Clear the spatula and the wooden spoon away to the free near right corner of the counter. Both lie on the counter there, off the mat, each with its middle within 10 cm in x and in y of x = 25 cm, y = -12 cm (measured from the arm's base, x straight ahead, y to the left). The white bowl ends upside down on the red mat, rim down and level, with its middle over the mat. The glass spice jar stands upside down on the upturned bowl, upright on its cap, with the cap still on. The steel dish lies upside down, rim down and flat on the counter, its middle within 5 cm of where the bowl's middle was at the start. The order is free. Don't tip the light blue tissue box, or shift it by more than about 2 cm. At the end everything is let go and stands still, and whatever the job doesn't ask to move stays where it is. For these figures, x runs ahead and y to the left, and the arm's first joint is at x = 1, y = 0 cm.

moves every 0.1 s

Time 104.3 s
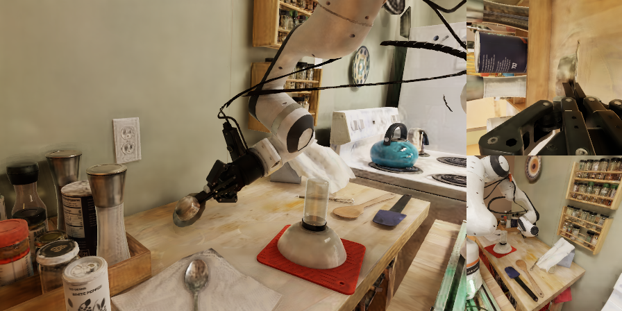C514 R483567407420542458531590530006e580447374

R497495488484508493495
R495502482493504498495
R493506479497502500495
R492506482
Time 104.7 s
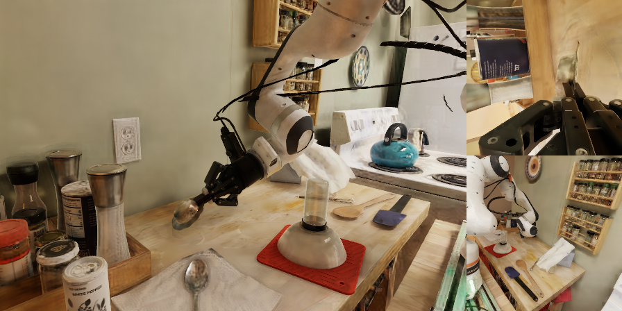C514 R482568403420541456536591520006e580447374

R492508485
R491508489
R491507490
R491507491
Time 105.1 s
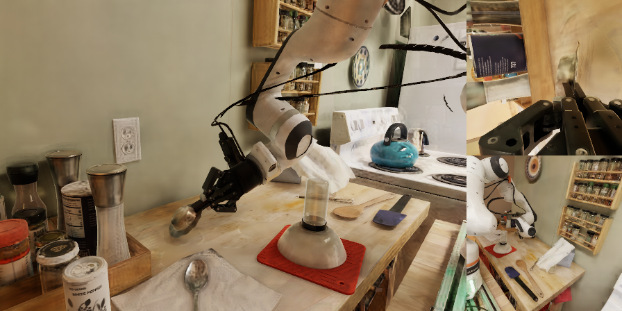C514 R481571400420541456537591519006e579448373

R492505492
R492505492
R491505492
R492504492
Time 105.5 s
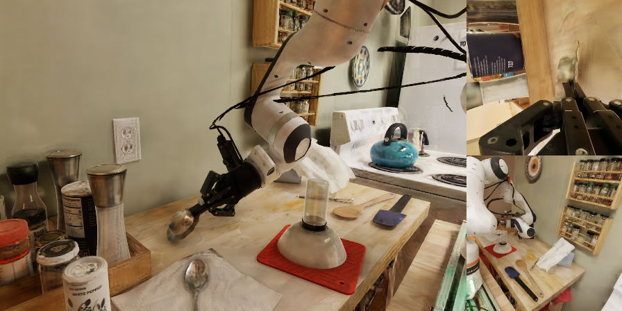C514 R480572399420541456537591518006e578450372

R493503493
R495503494
R496503495
R496503496
